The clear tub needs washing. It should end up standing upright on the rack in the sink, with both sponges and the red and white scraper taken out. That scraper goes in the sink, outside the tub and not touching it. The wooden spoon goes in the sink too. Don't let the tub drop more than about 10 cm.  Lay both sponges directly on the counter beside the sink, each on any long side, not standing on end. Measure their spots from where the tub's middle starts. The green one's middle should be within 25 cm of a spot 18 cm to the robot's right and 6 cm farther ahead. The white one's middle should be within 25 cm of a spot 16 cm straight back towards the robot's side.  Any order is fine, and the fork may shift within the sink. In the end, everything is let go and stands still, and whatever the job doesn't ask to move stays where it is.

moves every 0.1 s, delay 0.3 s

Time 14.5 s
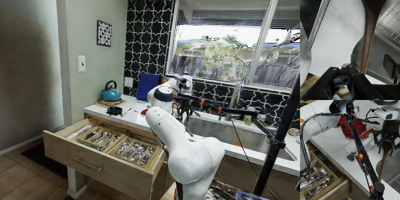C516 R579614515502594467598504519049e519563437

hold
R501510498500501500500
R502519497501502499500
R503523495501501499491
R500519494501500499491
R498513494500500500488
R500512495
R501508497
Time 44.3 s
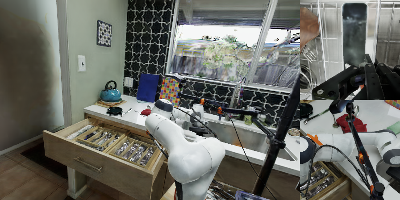C516 R616667517516599493409517538003e520581440

R502503501e503495501
hold
hold
hold
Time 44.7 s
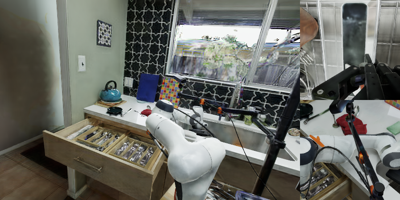C516 R616671517516598493409517538003e521581440

hold
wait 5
R500500500500499500514
R499500499500499500510
R498500496500500500513
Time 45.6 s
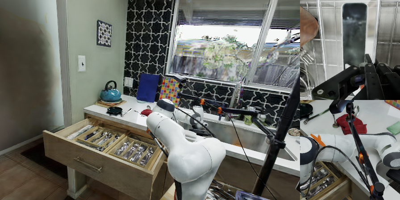C516 R617671517516598493409518538003e521580440

R496500494500500500505
R494488495500500500508e495484497
R493476498500500500506e495477496
R494473501500500501510
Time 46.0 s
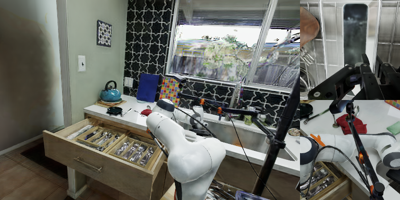C516 R616671516516598493409518538017e521578440

R497479501500499501505
R501492501497490501510
R501497502495481501506
R504498506492472501517
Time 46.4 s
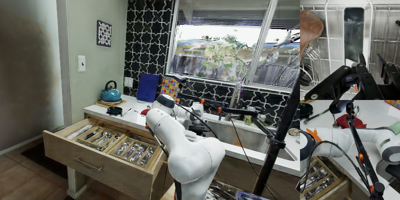C516 R615661516517598493409518538028e520573439

R507499508490466502513
R509500510489464502522
R510501510490464502515
R510501510490463502520
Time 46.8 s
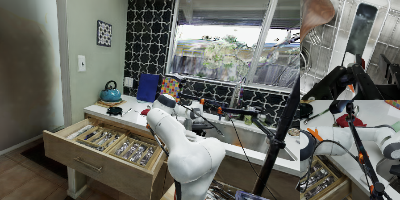C516 R617660518520597489402520497041e522573440

R509501510490463501511
R510501510490464501521
R509502510491465501512
R508502508492470502517
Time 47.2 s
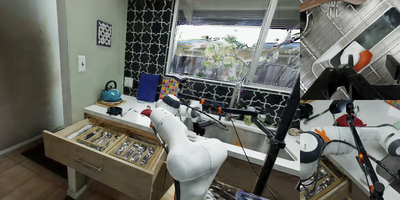C516 R621660522525596486419513443065e528573442

R507501507493475501510
R505500505495483501510
R502501505497488501500
R500501502499493501500
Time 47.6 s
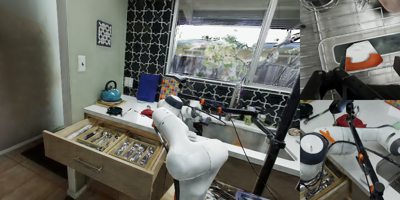C516 R625660525530595486452502412083e531574443

hold
hold
hold
R498501499
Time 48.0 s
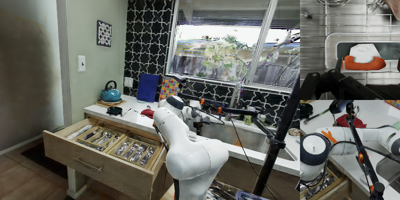C516 R626660527531594487462500408087e532574443

hold
hold
hold
hold
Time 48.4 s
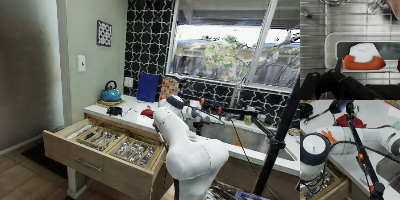C516 R625660526530594487462500408087e532573443

hold
R502508501501500504500
R503515501503500507500
R506518502504500509500
R505517503504500509500
R500515503502499508500
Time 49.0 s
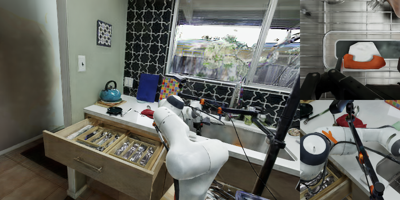C516 R625663526526596489462499408087e534573443

R501515501502499506500
R501514501502499506500
R502514501502499506500
R502513501502499506500
